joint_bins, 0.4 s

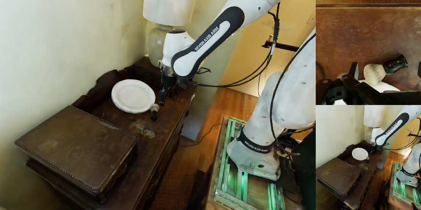R joints 1 -4 -7 -152 -3 149 -4, 421 -46 108, 0 -1 -100, -1 100 -1, 89. Camera 225 557 604, 28 -71 -64, -89 -44 9

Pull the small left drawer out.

141 123 145 119 128 140 158 255
